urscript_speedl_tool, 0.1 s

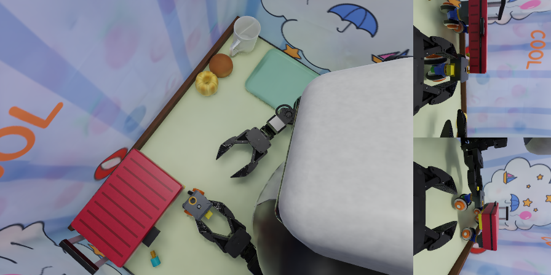R 57 772 61, -77 17 -61, -62 0 78, 69. L -13 757 -66, -74 -2 67, 67 0 74, 52. Camera 871, 0 98 21, 100 0 0

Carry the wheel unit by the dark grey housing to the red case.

speedl(in_tool([0.000, 0.000, 0.000, 0.00, 0.00, 0.00]), a=5) # right
rq_move(61) # right
speedl(in_tool([-0.013, -0.018, 0.009, 0.08, 0.05, 0.04]), a=5) # left
rq_move(151) # left
